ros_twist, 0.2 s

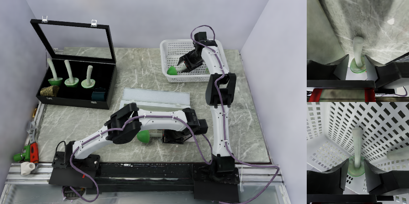R 552 -147 57, 32 27 -91, -70 -57 -42, 41. L 155 -57 37, 19 27 -94, -98 -5 -21, 44. Camera -191 -28 939, 50 2 -87, 8 -100 2

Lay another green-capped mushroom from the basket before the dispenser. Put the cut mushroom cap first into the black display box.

right_twist: {linear: {x: 0.002, y: -0.001, z: -0.003}, angular: {x: 0.00, y: 0.00, z: 0.00}}
right_gripper: {position: 0.042}
left_twist: {linear: {x: 0.000, y: 0.003, z: -0.006}, angular: {x: 0.00, y: 0.00, z: 0.00}}
left_gripper: {position: 0.045}
